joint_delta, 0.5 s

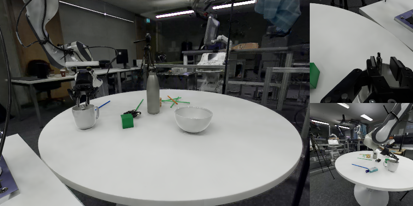R joints 36 25 -8 -119 -20 89 -18, 355 71 121, -49 -71 -50, -82 57 0, 30. Camera 61 -571 304, 73 62 -28, 64 -77 -2

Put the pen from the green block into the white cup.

R503432499503491430483543
